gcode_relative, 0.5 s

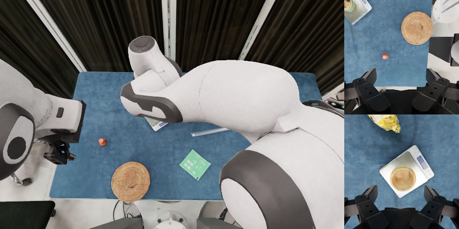R 551 54 112, 0 0 -100, -100 0 0, 80. L 329 244 308, -1 -2 -100, -100 1 1, 85. Camera 174 -29 843, 40 1 -92, 0 -100 -1

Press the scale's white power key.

T1 G91 G1 X-2.1 Y0.3 Z0.0 A0.1 B0.0 C0.6 S78.1
